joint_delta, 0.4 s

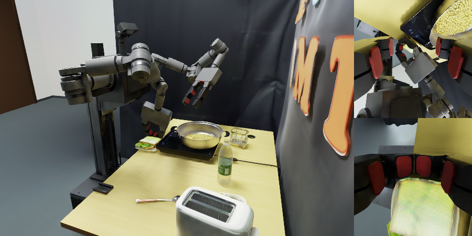R joints 8 109 139 83 148 -31 146, 119 82 14, -35 36 -86, 94 13 -33, 1. L joints -156 -71 117 -72 -94 122 -101, 345 229 231, -37 -57 -73, 74 -66 15, 106. Camera 750 -1147 652, -32 88 -34, 94 34 0

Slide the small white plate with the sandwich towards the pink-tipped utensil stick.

R507476492525502488496499 L499501499503501502507500
